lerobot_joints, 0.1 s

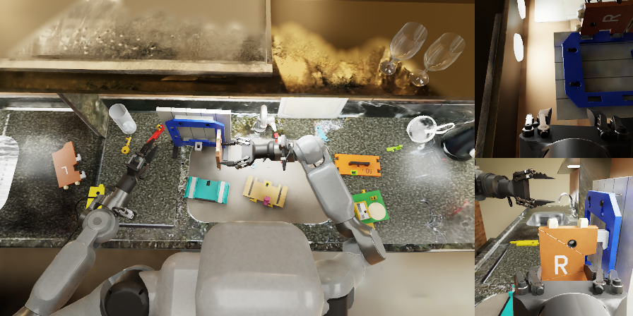R joints -39 54 4 97 27 -19 -66, 440 43 157, 2 96 -27, 100 -2 0, 68. L joints 125 -28 -68 -134 35 0 -9, 425 250 265, 89 -45 -5, -3 6 -100, 58. Camera 50 -5 1217, 33 -1 -94, 1 -100 1
{"right_j1.pos": -39.2, "right_j2.pos": 54.0, "right_j3.pos": 4.4, "right_j4.pos": 96.6, "right_j5.pos": 27.3, "right_j6.pos": -18.5, "right_j7.pos": -65.9, "right_grip.pos": 76, "left_j1.pos": 125.3, "left_j2.pos": -28.1, "left_j3.pos": -67.8, "left_j4.pos": -134.3, "left_j5.pos": 35.4, "left_j6.pos": 0.1, "left_j7.pos": -9.5, "left_grip.pos": 65}

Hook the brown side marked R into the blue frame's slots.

{"right_j1.pos": -38.9, "right_j2.pos": 54.2, "right_j3.pos": 4.2, "right_j4.pos": 96.2, "right_j5.pos": 27.2, "right_j6.pos": -18.4, "right_j7.pos": -66.1, "right_grip.pos": 61, "left_j1.pos": 125.3, "left_j2.pos": -28.1, "left_j3.pos": -67.8, "left_j4.pos": -134.3, "left_j5.pos": 35.4, "left_j6.pos": 0.1, "left_j7.pos": -9.5, "left_grip.pos": 65}
